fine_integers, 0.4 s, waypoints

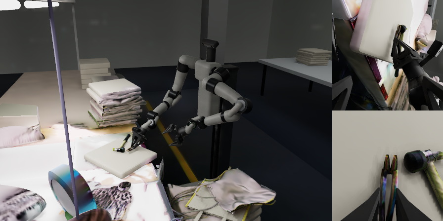R 531 13 68, 65 34 -68, 61 -77 19, 20. L 341 132 143, 80 -39 -46, 42 -20 89, 90. Camera 938 1686 942, -33 -88 -34, -93 35 0
53100,1306,6759,-26028,-10267,-12230,1978,34075,13169,14322,17953,11324,6809,8967

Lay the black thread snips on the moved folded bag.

53373,1948,7151,-25917,-10449,-12393,1378,34063,13175,14299,17959,11330,6803,8996
